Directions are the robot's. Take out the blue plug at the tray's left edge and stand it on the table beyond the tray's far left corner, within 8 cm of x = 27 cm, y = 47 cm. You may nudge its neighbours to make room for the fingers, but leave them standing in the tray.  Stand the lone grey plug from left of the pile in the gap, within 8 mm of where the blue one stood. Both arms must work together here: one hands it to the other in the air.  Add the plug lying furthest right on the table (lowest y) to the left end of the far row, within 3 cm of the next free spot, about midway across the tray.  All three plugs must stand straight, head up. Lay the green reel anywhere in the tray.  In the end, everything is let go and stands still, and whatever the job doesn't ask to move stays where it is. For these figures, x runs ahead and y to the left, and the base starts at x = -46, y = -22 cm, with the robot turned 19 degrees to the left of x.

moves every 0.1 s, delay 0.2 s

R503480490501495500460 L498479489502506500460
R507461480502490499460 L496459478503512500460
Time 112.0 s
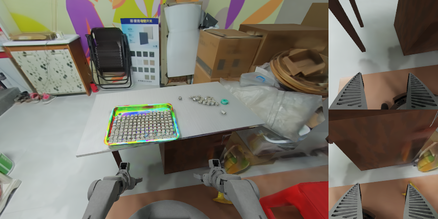C539 R559708346498586551600503500119e551603224 L445712343500588547600500499119e431602226 E500539

R510455471501487498460 L493451468503515500460
R509456469500487498460 L493452466503515500460
R511455473501487498467 L492451467503515500462
R512454477501486498491 L494451468503515500485
R511457486499484498500 L495451475501517501500
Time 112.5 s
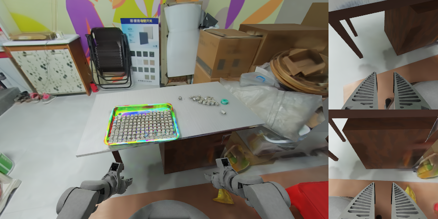C539 R562685337489584553598501519031e566601215 L443688332513585552597499476028e416594214 E500539

R510458494497482498500 L497452482499519501500
R511457502497481497500 L497451490498521502500
R513454508498481497500 L497451493498521502500
R513454509498481497500 L496450494498521502500
R513454509498481497500 L497451494498521502500
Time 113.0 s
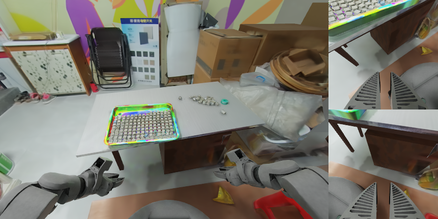C539 R566664333475586544588501548033e591594218 L441663325528585545585500447028e395577212 E500539

R513457512498481496500 L499455498498521504500
R514460516498482495500 L501458503497520505500
R515464522496483492500 L502464511496518508500
R514469526495484490500e534450561 L500471517495516511500
R518467535497486489500 L500472523495516512500
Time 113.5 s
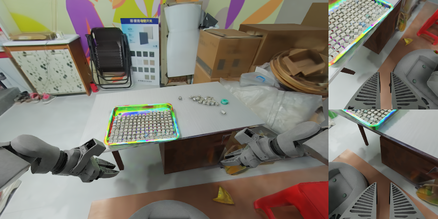C539 R570646336468591527567502574033e614578238 L442642324536589528561499421028e379558229 E500539

R521464540498486489500 L498469529496515513500e494443576
R519460544498486489500 L496465535498515513500e502446575
R519455548499486489500e497466559 L495461540499515514500e508454575
R516453550499485488500e493462560 L498457542498516516500e515459581
R514452551499484488500e492450560 L501453544498517518500e524451588
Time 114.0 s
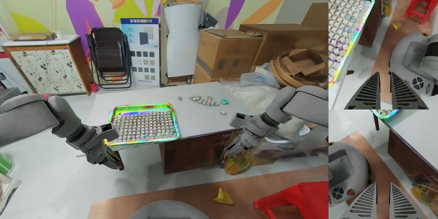C539 R576638345478597508547503588033e621559264 L445636328526596508540497408028e377540260 E500539

R513451552500484486500e490438559 L504450546499518521500e535434595
R515448553501484483500e486427558 L505447548499519525500e548411598
R517445555501484481500e480421558 L502444550500520529500e566390598
R517443555501483480500e473418555 L497442553501520534500e586376593
R514450547503488485500e479434538 L486447548503516531500e576387570
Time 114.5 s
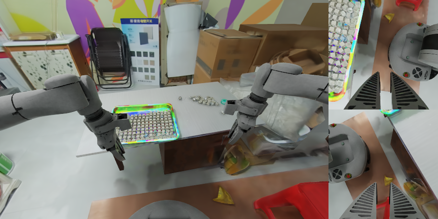C539 R580630356495600497528504596033e617542284 L453630334514599497523494403028e386527285 E500539

R511450546504489486500e475444532 L478445552505516533500e587390557
R503468530503493493500 L476451547507510526500e568412534
R500475524500491493500 L489454545506510522500e570430523
R502488512499494494500 L502471529504507511500
R497489510501497497500 L507488511502504503500
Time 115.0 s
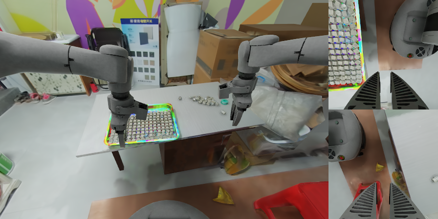C539 R585616370514599498513500599033e609523298 L450619344482598496507497400028e408501306 E500539

R498497502 L501498501
hold
hold
hold
B505501501
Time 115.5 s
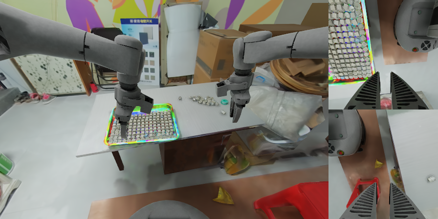C539 R585613373518598498509500600033e605519302 L451614349476597500502500400028e417493309 E500539

B510501503
B515501505
B519501505
B521502506
B522502507
B522502507
B522503507
B522503507
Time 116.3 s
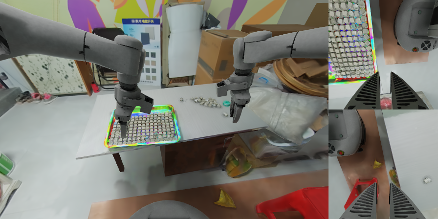C539 R584616378518598499508500600033e606522306 L451617352476597499504500400028e417497310 E500539

B522503507
B522503507
B522503507
B522503507
B522503507
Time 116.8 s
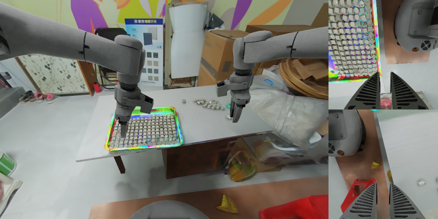C539 R586617379518598499507500600033e608522307 L453617351476597499505500400028e420497309 E500539

B522503507
B522503507
B522503506
B522504506
B522504507
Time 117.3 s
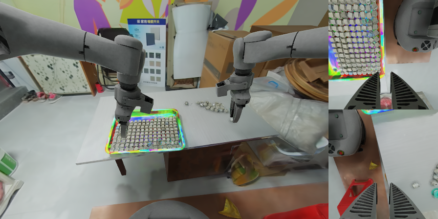C539 R588616374518598499508500600033e610522303 L454617348476597499504500400028e421496306 E500539

B522504507
B522503507
B522503507
B522503507
B522503507
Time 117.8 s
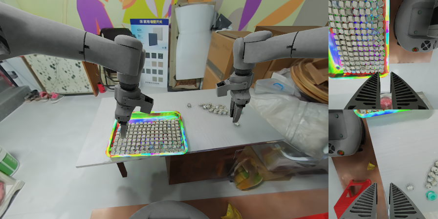C539 R588616377518598499508500600033e610521305 L455616351476597499504500400028e421496309 E500539

B522503507
B522503507
B522503507
B522503507
B523503507
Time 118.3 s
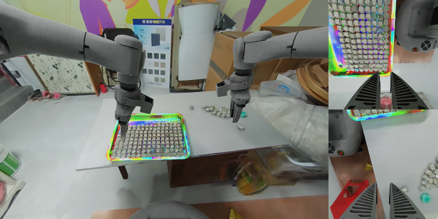C538 R590618373518598498509500600033e610524301 L456619349476597500502500400028e422499308 E500539

B523503507
B523503507
B522503507
B522503507
B522503507
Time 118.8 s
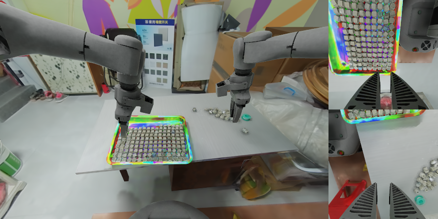C539 R590611377518598499508500600033e612517306 L457611352476597499504500400028e424491310 E500539

B522503506
B522503506
B522504507
B522504507
B522504507
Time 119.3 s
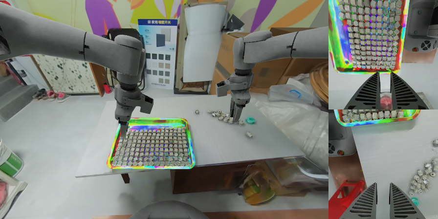C539 R588616375518598499508500600033e609521303 L454616349476597499504500400028e421496307 E500539

B522503507
B522503507
B523503507
B523503507
B523503507
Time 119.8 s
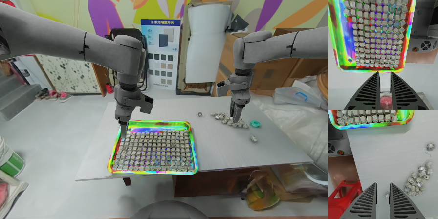C539 R586618377518598499508500600033e607524305 L452619352476597499503500400028e419499310 E500539

B522503507
B522503507
B522503507
B522503507
B522503507
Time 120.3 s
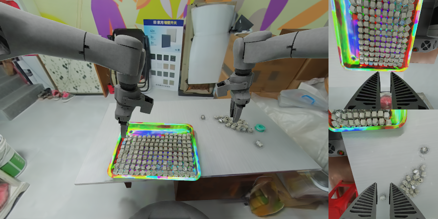C538 R588616375518598499509500600033e609521303 L454616350476597500503500400028e421496308 E500539

B522503507
B522503507
B522503507
B523503506
B523503506
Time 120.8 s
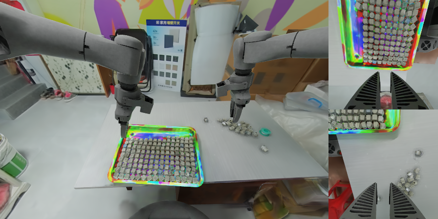C539 R587616374518598498509500600033e609522302 L454617349476597500503500400028e420496308 E500539

B523503507
B523503507
B522503507
B522503507
B522503507
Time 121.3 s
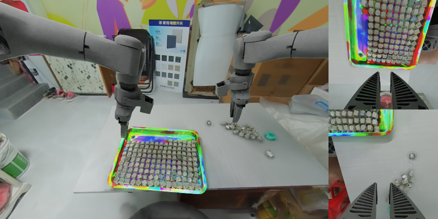C539 R588616377518598499508500600033e610521305 L455616351476597499504500400028e422496309 E500539

B522503507
B517503505
B512502503
B508502501
B505502501
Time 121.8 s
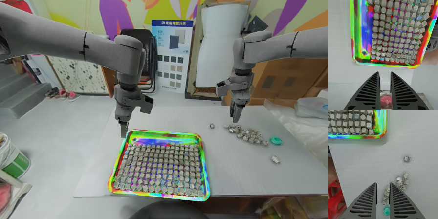C539 R594618374518598499508500600033e616524302 L460619348476597499504500400028e427499305 E500539

hold
hold
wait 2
L500505499498501500500e504501502
L499519498495502501500e512505507
L498537497492504502500e522510513
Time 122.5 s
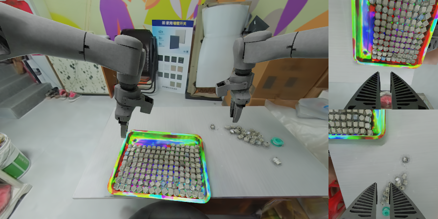C539 R589613379518598499508500600033e611519307 L455614353476597498503499400028e424494313 E500539

L497551496490505502500e531516517
L497556499490505501500e536519518
L498555504492505500500e538521516
L499548508494504500500e535521513
L501537510497504499500e529518509
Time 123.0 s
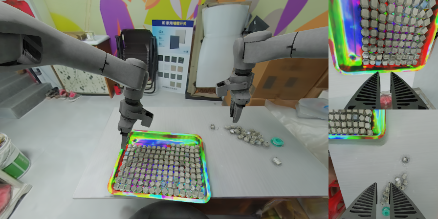C539 R589613379518598499508500600033e611519307 L452638352473595485497484401028e435500318 E500539

L502524508499503499500e518512505
L503510504e508505502
L502503500
L501501499
hold
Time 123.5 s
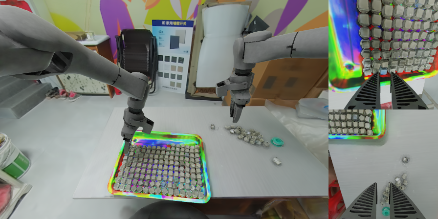C539 R589613379518598499508500600033e611519307 L452648355472595484494481402028e444505321 E500539

hold
L500502500
L499503500
L499502500
L498502500
L498502501
L497502501
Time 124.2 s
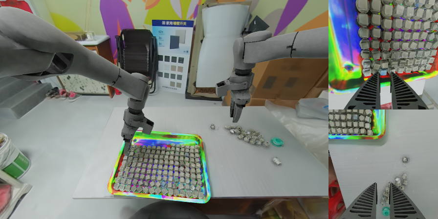C539 R589613379518598499508500600033e611519307 L452648355473595483494481402028e444506321 E500539

L497502501
L497502501
L498502502
L497502502
L498501502500500499500
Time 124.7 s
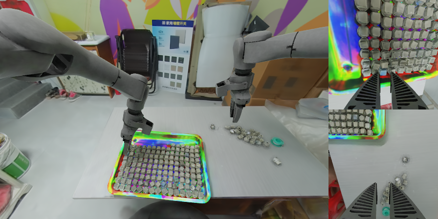C539 R589613379518598499508500600033e611519307 L451649354473595483494481402028e444506321 E500539

L498501502
L498502501
L499503501
L499503501
L500500500
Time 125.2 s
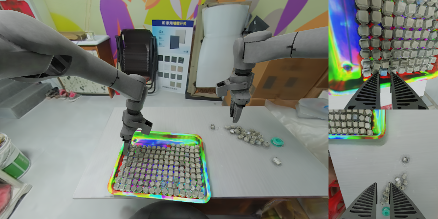C539 R589613379518598499508500600033e611519307 L451650355474595483494480402028e443507321 E500539

hold
hold
L500498501
L500497501
L500497501
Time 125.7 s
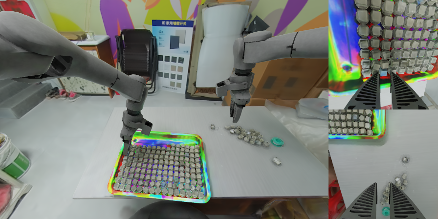C539 R589613379518598499508500600033e611519307 L451650354474595483494480402028e443507322 E500539

L499498501
L499498501
L499498501
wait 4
L500501500500500501500
L500502500
L500504500
L499505499
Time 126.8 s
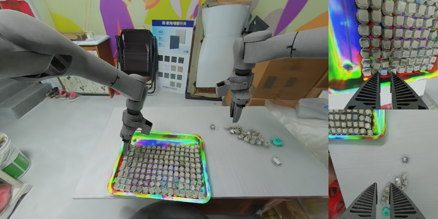C539 R589613379518598499508500600033e611519307 L451650355473595483494481402028e444507321 E500539

L499505499
L499503499500500500517
L500502499500500500517
L500503500500500500512
L500503501501500500506
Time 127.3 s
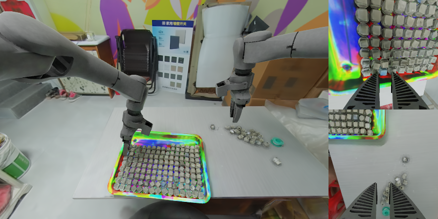C539 R589613379518598499508500600033e611519307 L451650354473595483494480402036e444507322 E500539

L500503501
L500503501
L500503501
L500503501
L501497502504500499500
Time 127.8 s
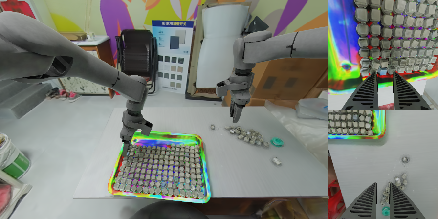C539 R589613379518598499508500600033e611519307 L450650354473595483494481402042e442506321 E500539

L501493503509500499500
L501494501512500499479
L500499499513500499478
L499502497509499500489
L498502496504499500500
L500503497
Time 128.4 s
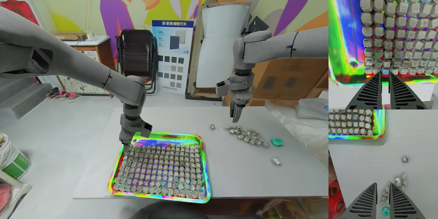C539 R589613379518598499508500600033e611519307 L451648356474597501494500400021e436503319 E500539

L500502498
L500503499
L500500500
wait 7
L500502500
L500503500
L500504499
L501505499
L501505500
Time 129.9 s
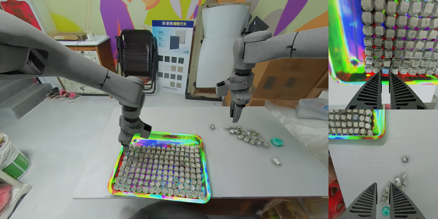C539 R589613379518598499508500600033e611519307 L451649355474597502494500400021e434503319 E500539

L501504500
L501504500e506499501
L501504500e507498502
L501502504
L501502503
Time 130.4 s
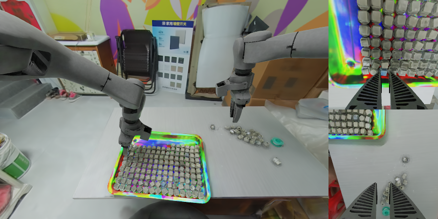C539 R589613379518598499508500600033e611519307 L451651354474597501494500400021e435504319 E500539

L501503502
L501504501
L501504500
L501504500
L500504500
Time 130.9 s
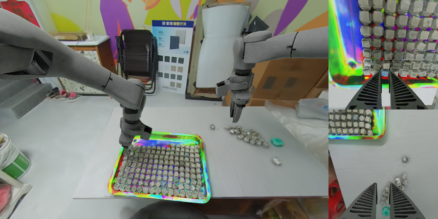C539 R589613379518598499508500600033e611519307 L451651355474597502494500400021e436504320 E500539

L501504500
L501504501
L501503501
L501504501e505499501
L501504501e506499502
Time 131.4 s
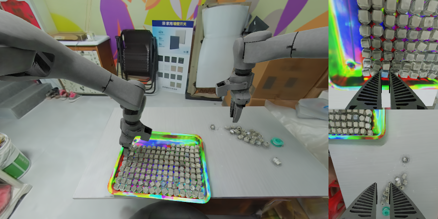C539 R589613379518598499508500600033e611519307 L451652355474597502494500400021e436504320 E500539

L501503501
L501503502
L500503502
L500504501
L500505501
